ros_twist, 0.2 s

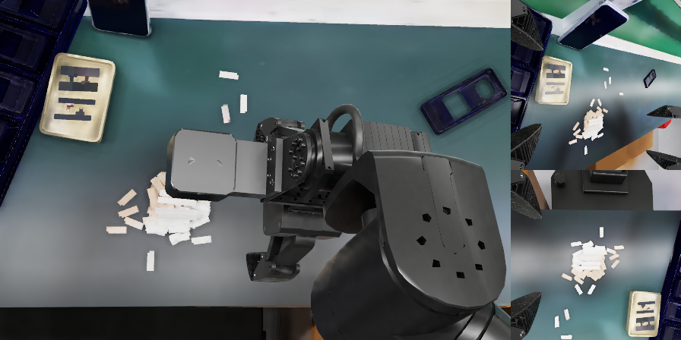R 254 -242 115, 1 27 -96, 100 -3 0, 92. L 385 28 115, -3 -76 -65, -100 4 0, 92. Camera 156 -209 850, 18 -5 -98, 1 -100 5

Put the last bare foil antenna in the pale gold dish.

finished: true
